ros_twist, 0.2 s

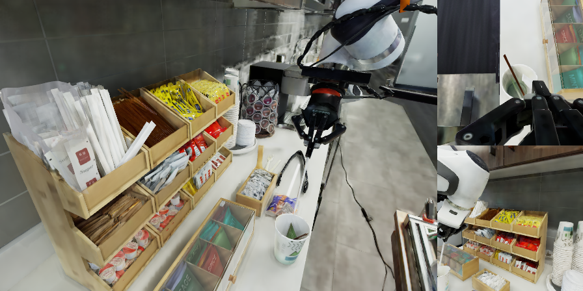R 409 66 287, -2 66 -75, 100 2 0, 2. Camera 362 608 571, 42 -77 -48, -87 -49 3

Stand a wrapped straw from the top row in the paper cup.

twist: {linear: {x: 0.002, y: 0.000, z: -0.001}, angular: {x: -0.01, y: 0.00, z: -0.01}}
gripper: {position: 0.002}
